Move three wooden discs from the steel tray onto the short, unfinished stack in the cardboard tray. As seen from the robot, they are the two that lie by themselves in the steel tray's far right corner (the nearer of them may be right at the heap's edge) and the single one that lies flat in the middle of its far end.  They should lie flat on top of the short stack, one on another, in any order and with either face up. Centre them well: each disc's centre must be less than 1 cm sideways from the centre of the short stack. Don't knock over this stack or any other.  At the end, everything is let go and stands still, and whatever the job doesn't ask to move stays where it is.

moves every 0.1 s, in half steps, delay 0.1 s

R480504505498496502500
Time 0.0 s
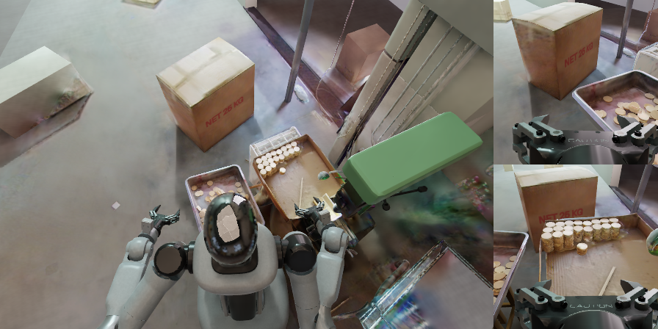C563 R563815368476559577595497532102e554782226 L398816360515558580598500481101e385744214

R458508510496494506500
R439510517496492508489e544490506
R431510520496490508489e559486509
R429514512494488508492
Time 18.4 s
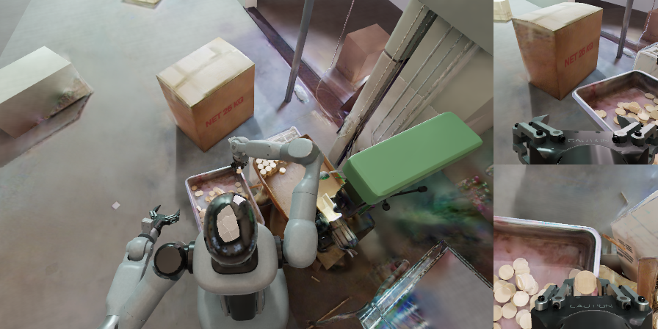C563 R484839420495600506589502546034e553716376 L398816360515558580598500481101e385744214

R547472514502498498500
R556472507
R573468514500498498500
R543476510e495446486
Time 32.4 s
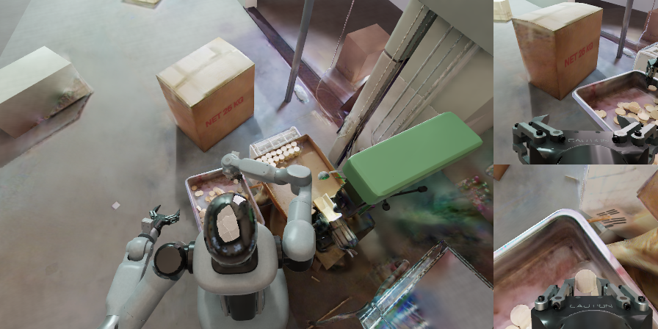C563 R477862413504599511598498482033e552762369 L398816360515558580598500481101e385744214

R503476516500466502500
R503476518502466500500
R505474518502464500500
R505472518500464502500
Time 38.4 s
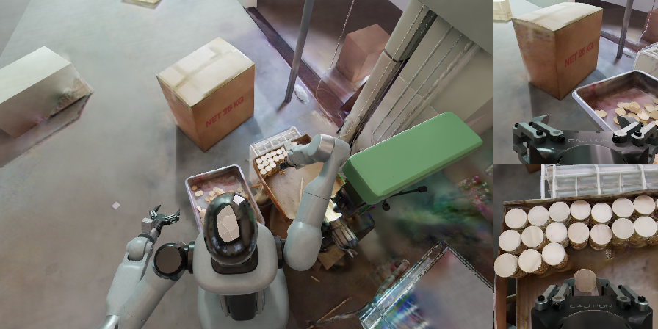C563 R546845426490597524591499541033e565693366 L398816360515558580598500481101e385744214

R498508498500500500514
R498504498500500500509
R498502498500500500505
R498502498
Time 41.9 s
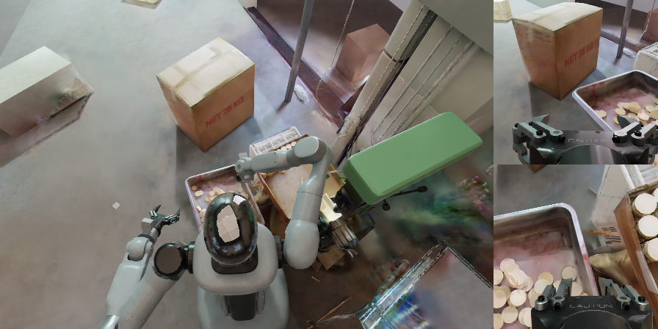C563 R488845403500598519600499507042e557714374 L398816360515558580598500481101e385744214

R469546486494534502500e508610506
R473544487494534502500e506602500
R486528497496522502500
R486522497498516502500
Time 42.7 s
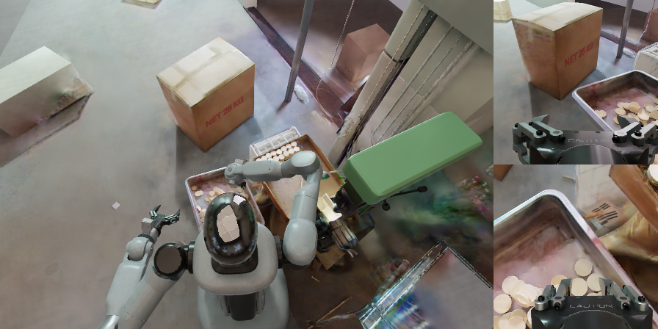C563 R481857400504599514596500473042e558742374 L398816360515558580598500481101e385744214

R496508500498506500500e507544488
R496508500500508500500e513556483
R494514494498510502500
R494512496498510502500
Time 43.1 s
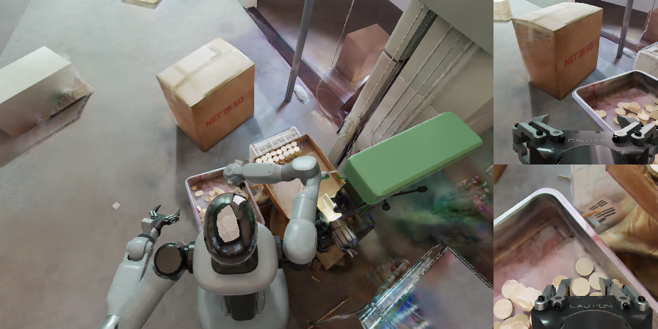C563 R480859399505599513595499469042e558750372 L398816360515558580598500481101e385744214

R496510500498510500500e501542486
R496510498498508500500e503548482
R494508496
hold
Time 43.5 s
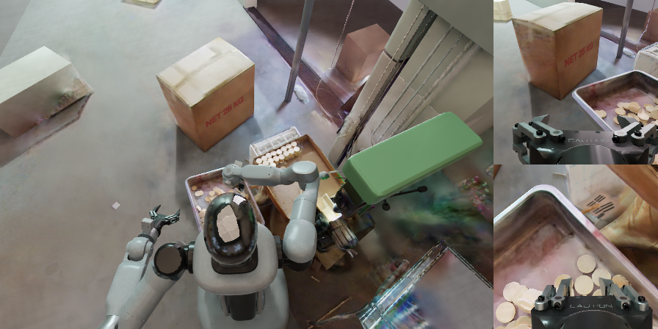C563 R479861399505599512593499464042e558756370 L398816360515558580598500481101e385744214

hold
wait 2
R507514510
R509526516502498500500
R513536519
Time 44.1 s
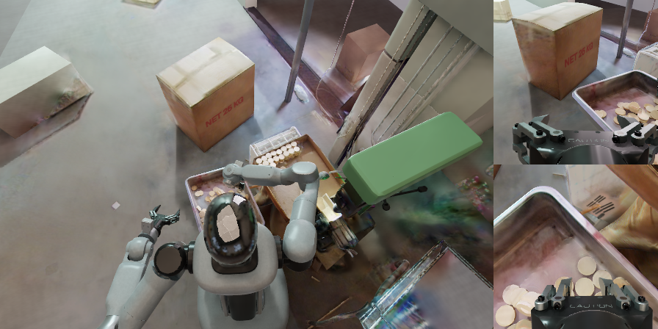C563 R480862400505599512593500464042e558757370 L398816360515558580598500481101e385744214

R515536515e505538482
R513530515500498500500e505540482
R504528504
R502522504
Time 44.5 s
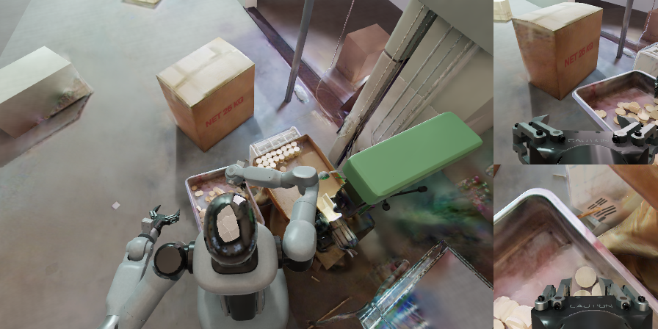C563 R482868403505599513594500465042e559762367 L398816360515558580598500481101e385744214

R502516502
R500514500
R500514498e497520490
R500514496e497522490
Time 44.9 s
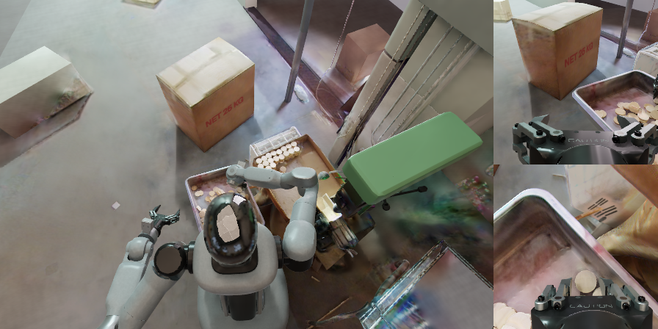C563 R482872404505599514594500465042e558764366 L398816360515558580598500481101e385744214

R498512494
R498510498
R498510498
R498506498500498500486
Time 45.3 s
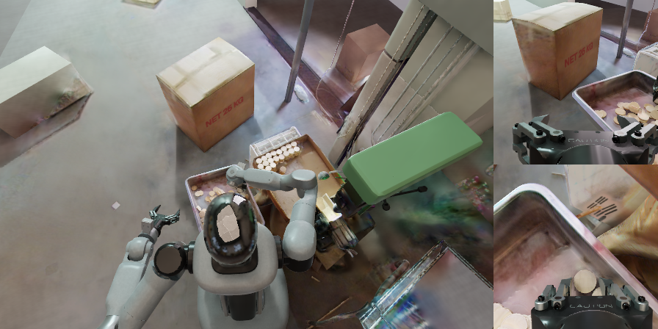C563 R482874404505599513594500465042e558767365 L398816360515558580598500481101e385744214

R498504498500500500486
R500504498500500500490
R500502496500500500494
R500502496498500500494
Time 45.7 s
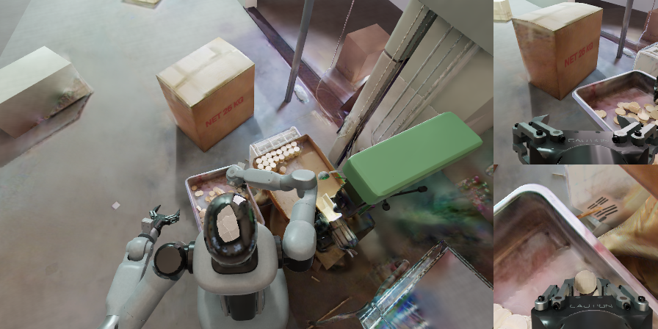C563 R482874404505599513594500465034e558767365 L398816360515558580598500481101e385744214

R500502498498500500494
R500502498500500500504
hold
hold
hold
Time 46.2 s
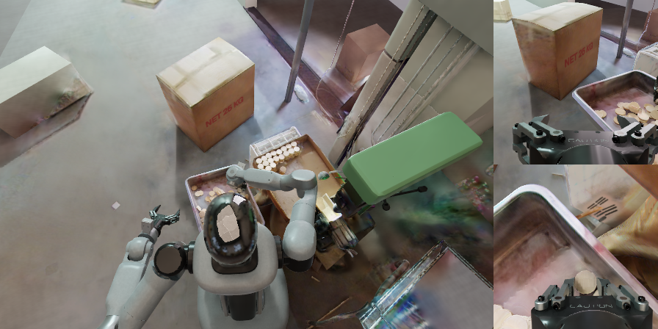C563 R482874404505599513594500465034e558767365 L398816360515558580598500481101e385744214

R500490496
R498478494
R494454500500488500500
R494438506498478500500
R491442517500470502500
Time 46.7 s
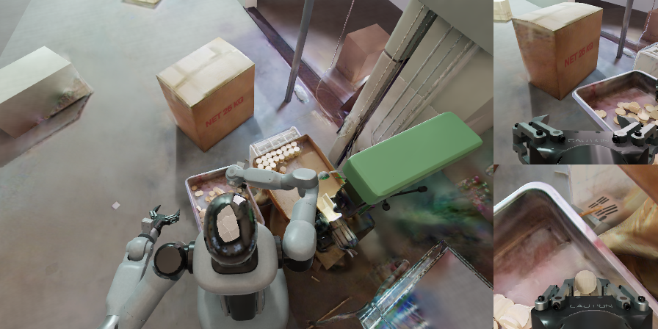C563 R482867403504599512596499473034e560763366 L398816360515558580598500481101e385744214

R491456522500466502500
R493466524500464500500
R497470524500464500500e506482506
R497472526500464500500e506484504
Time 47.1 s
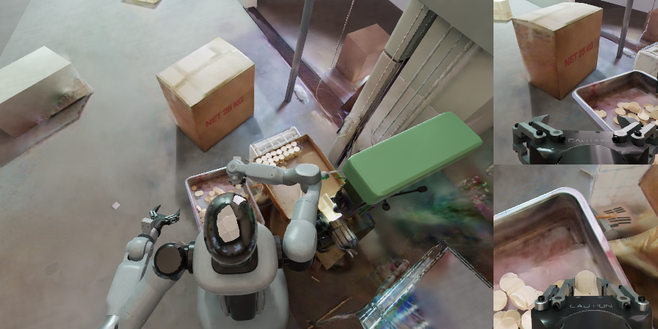C563 R480860405501599511600499501034e561758368 L398816360515558580598500481101e385744214

R495470528500466500500
R498466532500466500500
R504464532500464500500
R512456533500466500500
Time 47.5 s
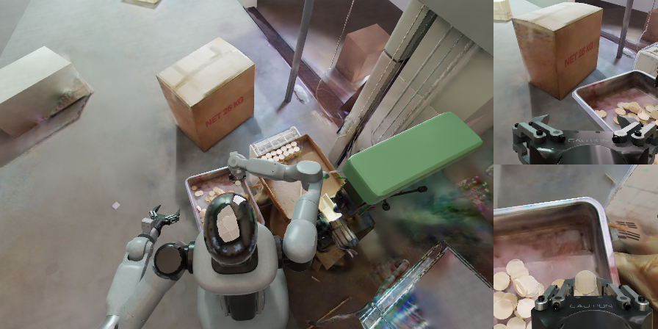C563 R479855409497600509596500528034e562750371 L398816360515558580598500481101e385744214

R520450537500466500500e503404524
R538434546502476500500e494332532
R565418557504484496500
R583414554504490496500
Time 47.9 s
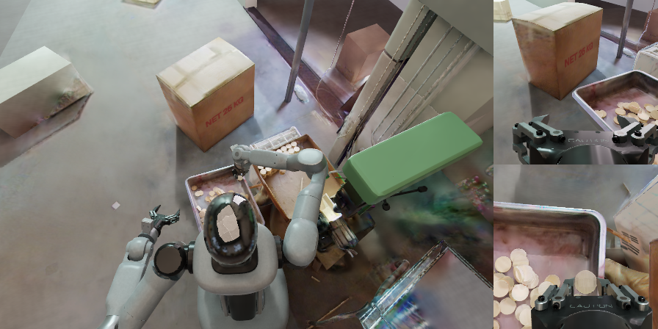C563 R486844416494600506589502545034e561727373 L398816360515558580598500481101e385744214

R592420543500496496500e471322481
R591446525498496498500e477368477
R587466515
R580482500498496498500
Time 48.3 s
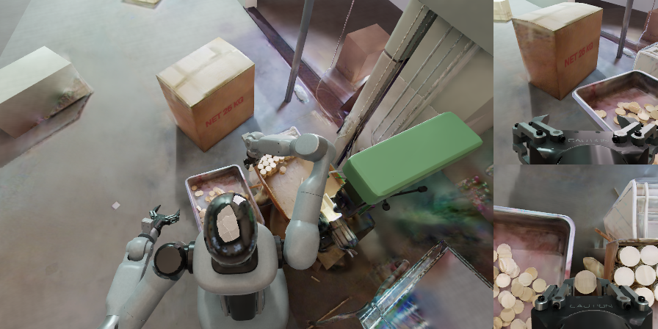C563 R503833421495600505587502548034e557700371 L398816360515558580598500481101e385744214

R544486496e483454487
R548488499498496498500e491464488
R560494491496494500500
R578496490496496498500
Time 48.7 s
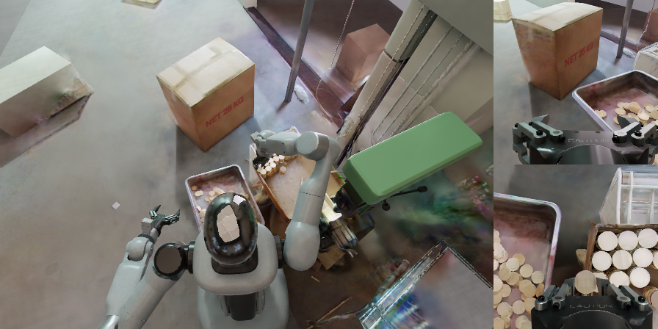C563 R514832419494600501586504552034e558693368 L398816360515558580598500481101e385744214

R548496493e497476490
R540494494498498500500e491476490
R546494494498496500500
R552496495498498500500
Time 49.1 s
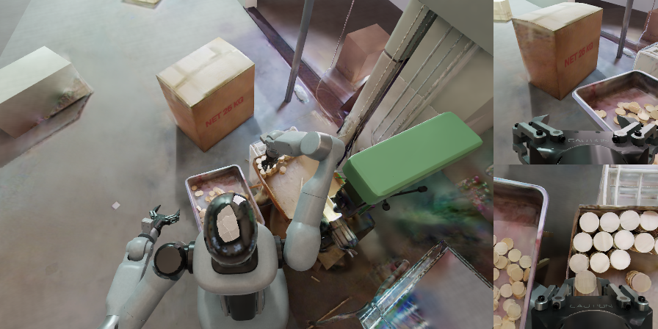C563 R525832416494600498584506553034e560690366 L398816360515558580598500481101e385744214

R538496496e492482494
R528494497498498500500e474478497
R524494499
R520496503
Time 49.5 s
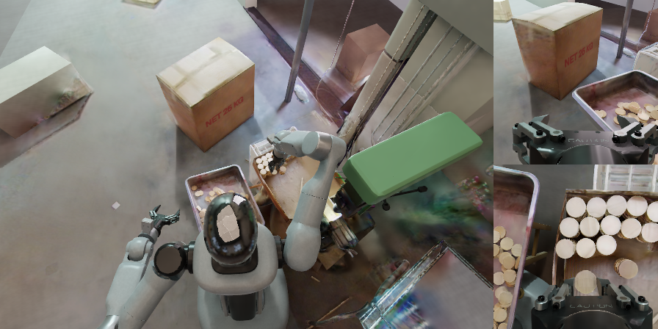C563 R531832414494600496584507554034e559687366 L398816360515558580598500481101e385744214

R514494503500498500500e474486499
R512494503e464482502
R514494505
R514496503
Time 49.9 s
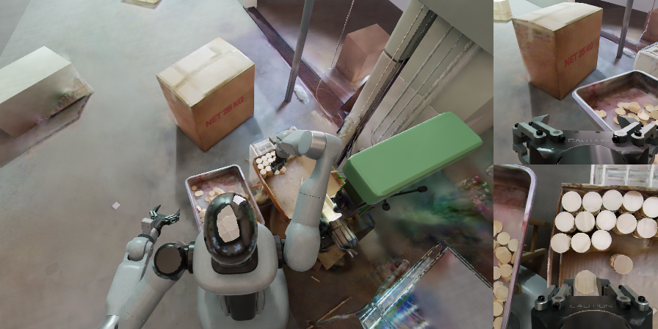C563 R535832414495600495583507555034e555685366 L398816360515558580598500481101e385744214

R508496502
R508494502500498502500e478492501
R504494502e476492501
R504496506
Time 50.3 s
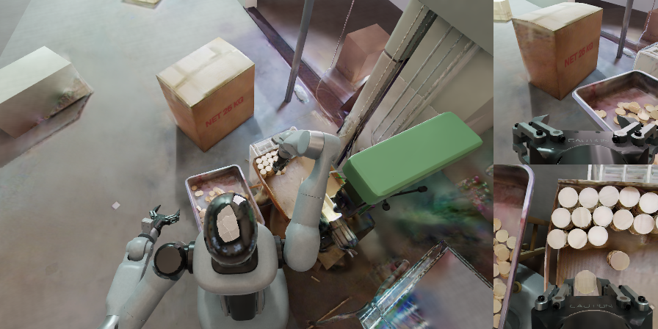C563 R536832413494600494583508555034e554685365 L398816360515558580598500481101e385744214

R498496508
R498496506
R498496504
R496496504
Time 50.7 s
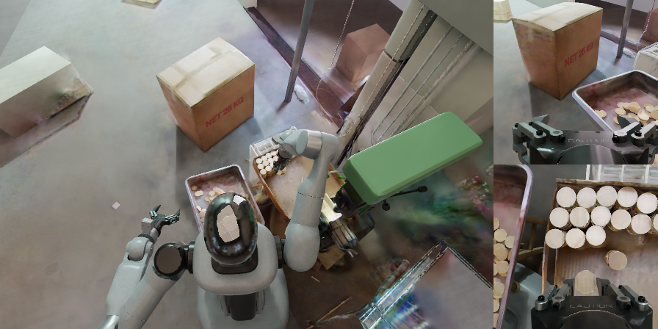C563 R536832414494600495583508555034e554684365 L398816360515558580598500481101e385744214

R498496504
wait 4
R509508514508506502500
R519514527518512505500
R530520530522516505500
R536524532524518505500
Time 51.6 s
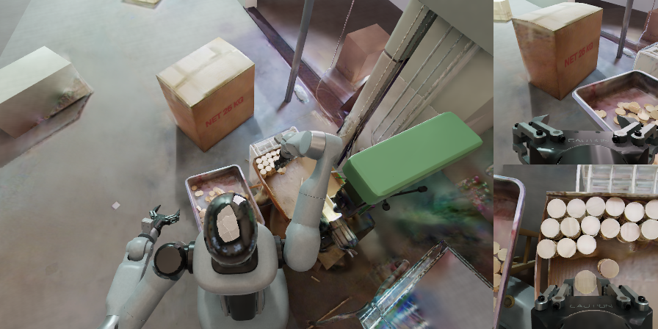C563 R539833420491599508587504550034e557685365 L398816360515558580598500481101e385744214

R521516515514510503500
R518522505508510502500
R517524517514510501500
R519526513512510503500
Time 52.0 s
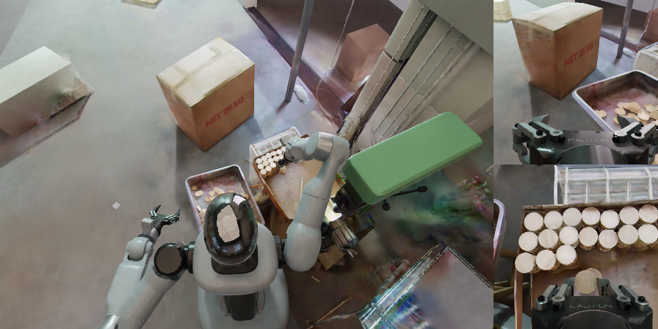C563 R544837426490597521590500543034e562687364 L398816360515558580598500481101e385744214

R510518501506506502500
R506518498
R502522496
R502522496
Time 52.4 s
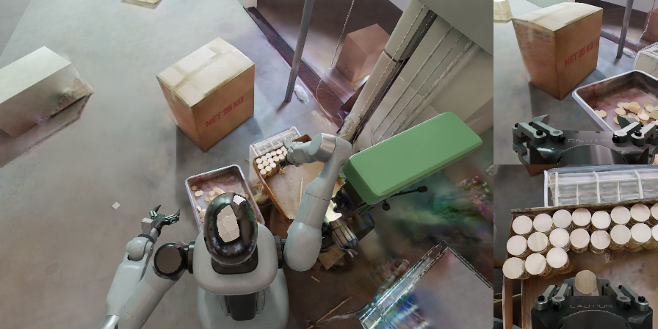C563 R545840426490597524591499541034e564689364 L398816360515558580598500481101e385744214

R502516500
R500514500e510514503
R500512500e510512501
R500512498
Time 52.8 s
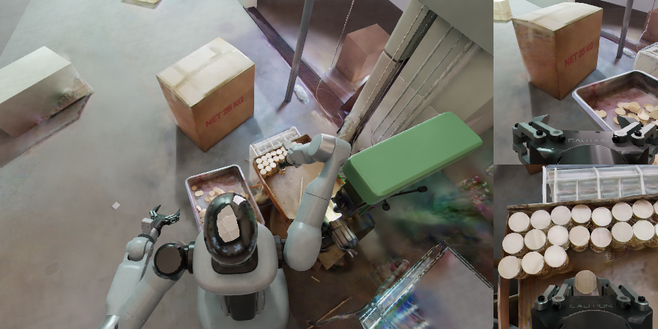C563 R545843426490597524591499540034e565692366 L398816360515558580598500481101e385744214

R500512498
R500512498
R500508500500500500514
R500504500500500500508
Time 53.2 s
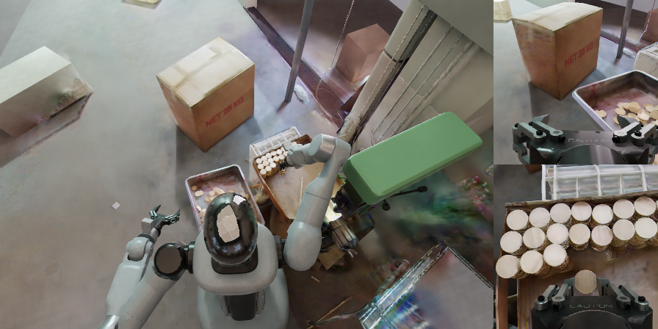C563 R545844426490597524592500540036e565693366 L398816360515558580598500481101e385744214

R500502500500500500505
hold
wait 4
R500488500
R500476500
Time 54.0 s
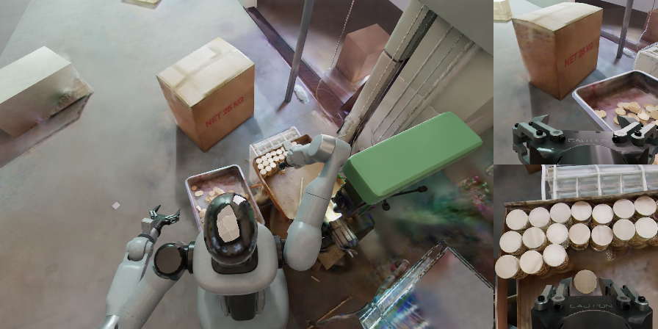C563 R545844426490597524592500540042e566691365 L398816360515558580598500481101e385744214

R498448496
R496426492496500498500
R487414485492500496500
R479410479490500495500e496438462
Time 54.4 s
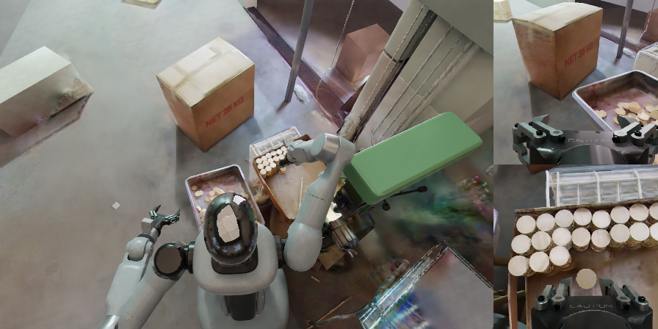C563 R544831425491597521592499540042e565684361 L398816360515558580598500481101e385744214

R481432479490500497500e494454470
R481452489
R492478492
R498492494
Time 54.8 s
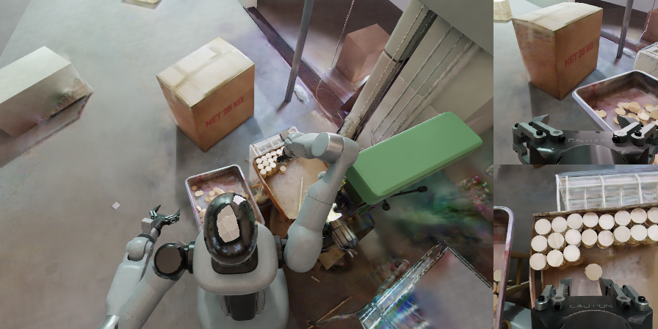C563 R541821422493598517591500540042e564677357 L398816360515558580598500481101e385744214

R502500496
hold
hold
hold
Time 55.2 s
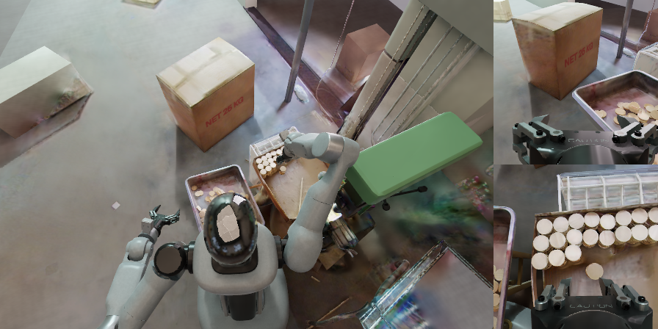C563 R541821421493598517591500540042e564676356 L398816360515558580598500481101e385744214

hold
hold
hold
hold
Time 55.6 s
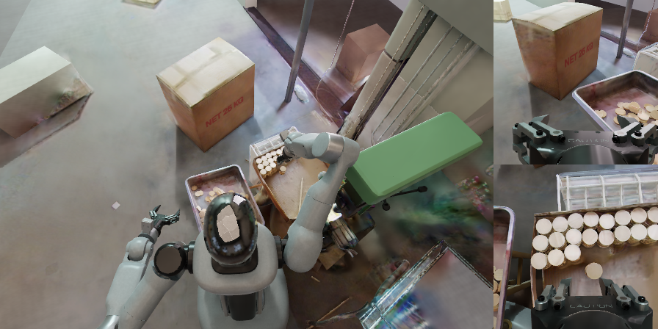C563 R541821421493598517592500540042e564676356 L398816360515558580598500481101e385744214

hold
hold
hold
hold
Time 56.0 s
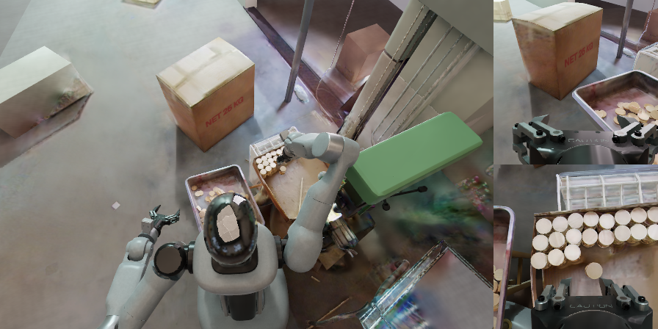C563 R541821421493598517592500540042e564676356 L398816360515558580598500481101e385744214

hold
hold
hold
hold
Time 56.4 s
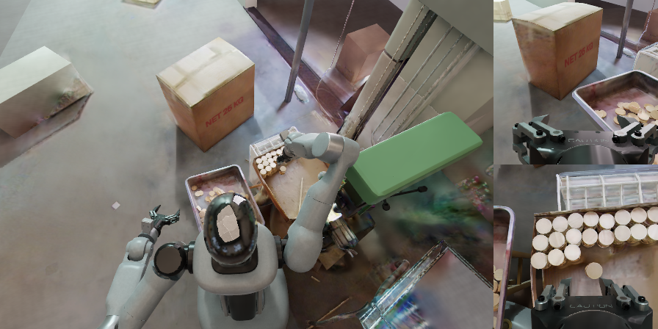C563 R541821421493598517592500540042e564676356 L398816360515558580598500481101e385744214

done
